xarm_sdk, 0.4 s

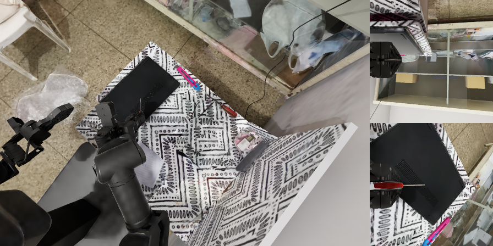R 430 -52 85, 57 20 -80, 57 -79 21, 12. L 296 192 124, 97 -18 -17, 17 -2 99, 0. Camera 388 -315 861, 15 11 -98, 55 -83 0
right.set_servo_cartesian([429.6, -51.6, 85.1, 165.6, -34.3, 43.9])
right.set_gripper_position(92)
left.set_servo_cartesian([295.5, 192.3, 123.7, 99.7, 0.4, 79.6])
left.set_gripper_position(0)

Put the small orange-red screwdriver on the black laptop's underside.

right.set_servo_cartesian([441.8, -1.8, 82.5, 165.3, -34.5, 51.1])
right.set_gripper_position(0)
left.set_servo_cartesian([295.5, 192.2, 123.6, 99.6, 0.3, 79.6])
